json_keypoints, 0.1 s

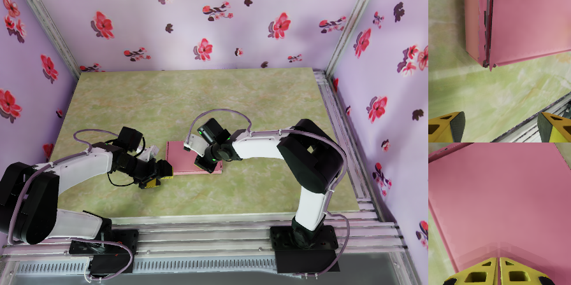R 264 18 42, 22 51 -83, 92 -40 0, 0. L 192 132 53, 2 -61 -79, 10 -78 61, 60. Camera -181 -34 848, 54 0 -84, -2 -100 -1
{"right": {"points": [237.7, -43.3, 141.9, 254.8, 21.9, 42.1, 273.1, 13.9, 42.0]}, "left": {"points": [188.9, 205.9, 147.6, 195.6, 101.0, 77.3, 187.5, 163.4, 28.5]}}

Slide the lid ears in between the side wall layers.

{"right": {"points": [237.7, -43.3, 142.0, 254.7, 21.9, 42.2, 273.0, 13.8, 42.1]}, "left": {"points": [196.0, 209.9, 143.1, 223.2, 108.8, 72.0, 205.7, 170.5, 23.3]}}
